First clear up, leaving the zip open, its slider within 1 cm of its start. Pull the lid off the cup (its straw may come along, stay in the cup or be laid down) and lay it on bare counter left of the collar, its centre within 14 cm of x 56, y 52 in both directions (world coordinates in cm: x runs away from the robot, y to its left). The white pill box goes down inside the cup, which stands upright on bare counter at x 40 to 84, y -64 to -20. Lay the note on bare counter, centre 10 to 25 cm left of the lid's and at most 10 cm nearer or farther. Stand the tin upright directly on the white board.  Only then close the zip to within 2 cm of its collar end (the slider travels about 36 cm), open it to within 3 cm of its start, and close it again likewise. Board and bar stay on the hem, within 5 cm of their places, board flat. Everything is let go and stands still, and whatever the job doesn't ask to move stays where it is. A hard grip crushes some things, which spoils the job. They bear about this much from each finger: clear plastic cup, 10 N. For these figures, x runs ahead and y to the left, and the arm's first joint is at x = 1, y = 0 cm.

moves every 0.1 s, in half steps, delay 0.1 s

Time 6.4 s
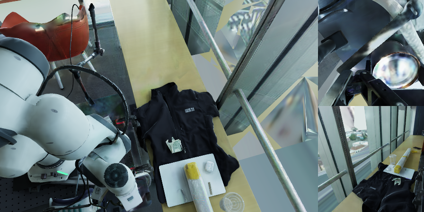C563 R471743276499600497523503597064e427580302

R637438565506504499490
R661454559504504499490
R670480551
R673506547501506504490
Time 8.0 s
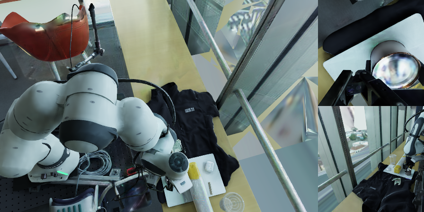C563 R517769292499600499525501597064e461608310

R513504502500500498522
R511504502500500498522
R511504502500500500522
R508502501500500500515
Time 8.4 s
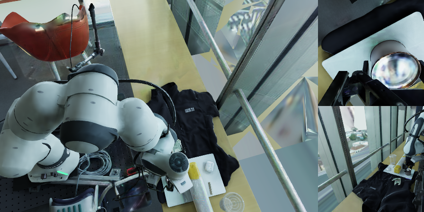C563 R518770293500600499524501597075e461609310

R508496499500502500506
R504492497
R500490498
R496492499
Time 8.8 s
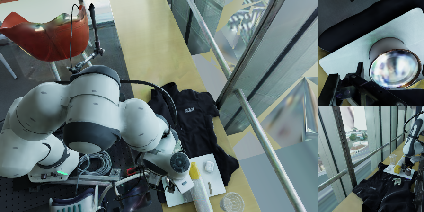C563 R520770293500600499525501597085e462610310

R496492499
R496492499
R494492499
R494492501
R494494503
R494494503
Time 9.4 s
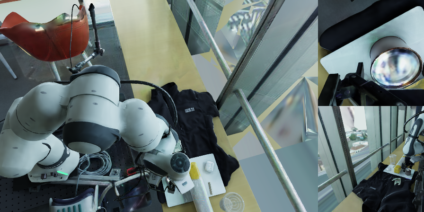C563 R520770292500600499525501597085e462610310

R494496503
R494498501
R494500501
hold
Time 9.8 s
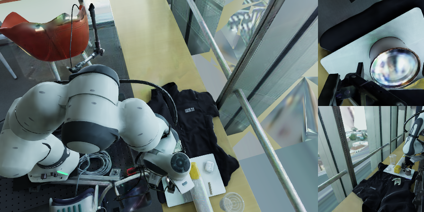C563 R519769293500600500525500597085e462609310

hold
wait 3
R502486500
R502474500
R508442499494494501500
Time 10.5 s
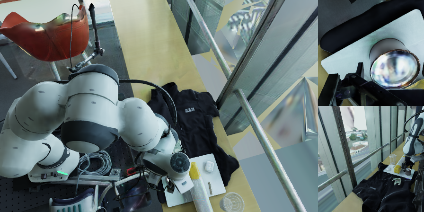C563 R519769293500600499525501597085e461608310

R512414500490490502500
R528392499475480506460
R539380501463472511460
R557394500448462513460
